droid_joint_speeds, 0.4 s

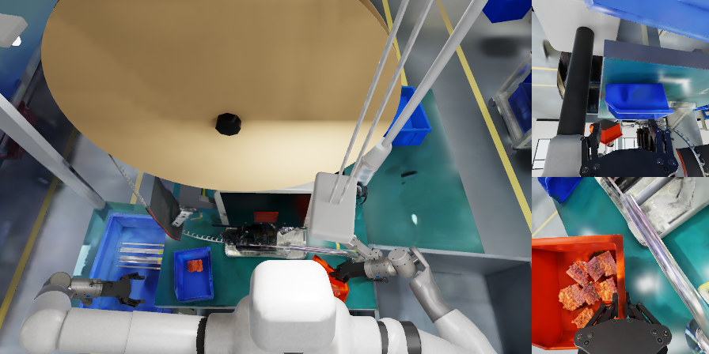R joints -33 62 7 -123 35 42 53, 226 -165 356, 3 72 -70, 81 -43 -40, 7. L joints 3 112 67 -78 112 56 65, 153 485 385, 11 -69 -72, 97 22 -6, 72. Camera -36 45 1550, 47 2 -88, 2 -100 -1

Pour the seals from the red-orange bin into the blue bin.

[1.18, -0.12, -1.10, -0.02, -0.52, 0.11, 0.23, 1.00, 0.00, 0.00, 0.00, 0.00, 0.00, 0.00, 0.00, 0.00]
